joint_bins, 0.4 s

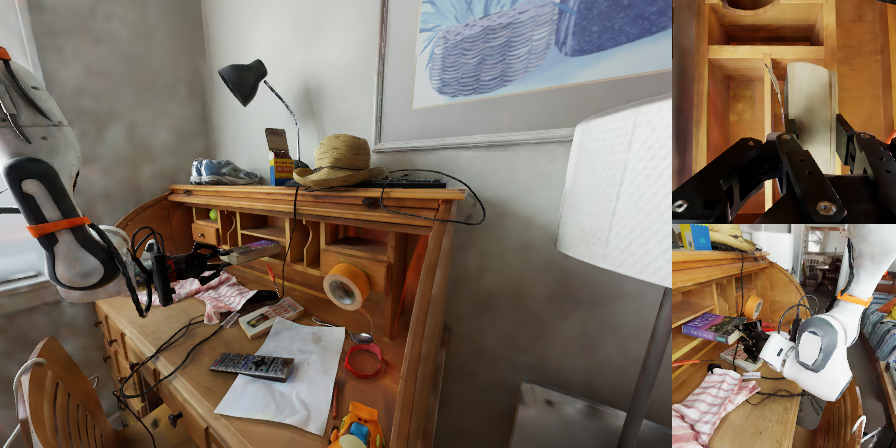R joints 22 24 -1 -140 -139 101 81, 620 62 199, 94 -33 2, 3 1 -100, 31. Camera 318 -598 435, 77 61 -19, 62 -79 1

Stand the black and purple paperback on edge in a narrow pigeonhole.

125 140 127 150 127 137 122 2
